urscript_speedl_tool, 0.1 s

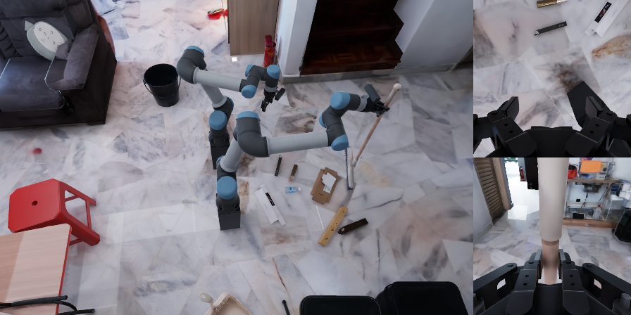R 707 1022 941, 91 36 19, 21 -1 -98, 18. L 197 1369 1266, -4 100 -1, -53 -3 -84, 85. Camera 1971, 0 84 54, 100 0 0

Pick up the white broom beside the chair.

speedl(in_tool([0.000, 0.000, 0.000, 0.00, 0.00, 0.00]), a=5) # right
rq_move(255) # right
speedl(in_tool([0.000, 0.000, 0.000, 0.00, 0.00, 0.00]), a=5) # left
rq_move(0) # left
